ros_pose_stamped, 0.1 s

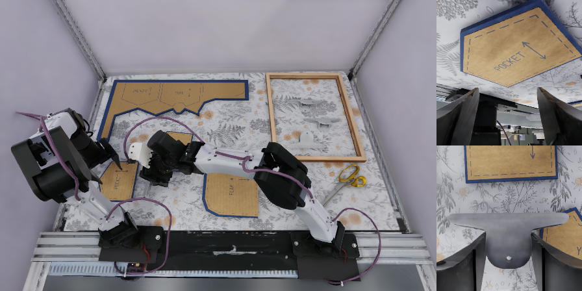R 189 248 77, 0 76 -65, 100 0 -1, 51. L 198 411 60, -13 -13 -98, 70 -72 0, 70. Camera -126 1 855, 49 4 -87, 4 -100 -2
right_pose: {position: {x: 0.1892, y: 0.2479, z: 0.0772}, orientation: {x: -0.645, y: -0.640, z: -0.292, w: 0.298}}
right_gripper: {position: 0.0506}
left_pose: {position: {x: 0.1984, y: 0.4107, z: 0.0604}, orientation: {x: 0.922, y: 0.376, z: -0.086, w: 0.035}}
left_gripper: {position: 0.0697}

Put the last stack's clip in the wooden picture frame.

right_pose: {position: {x: 0.2132, y: 0.2109, z: 0.1028}, orientation: {x: -0.671, y: -0.612, z: -0.306, w: 0.285}}
right_gripper: {position: 0.0096}
left_pose: {position: {x: 0.1984, y: 0.4106, z: 0.0604}, orientation: {x: 0.922, y: 0.376, z: -0.086, w: 0.035}}
left_gripper: {position: 0.0704}
